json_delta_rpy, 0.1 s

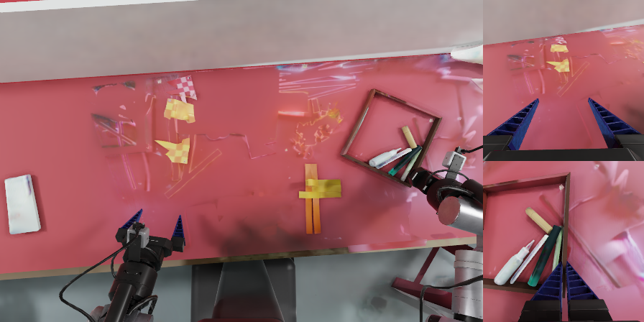R 360 -537 14, 48 -9 -87, -39 -92 -12, 9. L 236 211 114, 79 -13 -60, -15 -99 2, 103. Camera 298 4 964, 10 -1 -100, 0 -100 1

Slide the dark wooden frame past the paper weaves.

{"right": {"position": {"x": 10.4, "y": 0.8, "z": -0.2}, "rotation": {"roll": -0.1, "pitch": 0.0, "yaw": 2.5}, "grip": 0.04}, "left": {"position": {"x": 0.0, "y": -0.4, "z": 0.0}, "rotation": {"roll": 0.1, "pitch": 0.0, "yaw": -0.2}}}
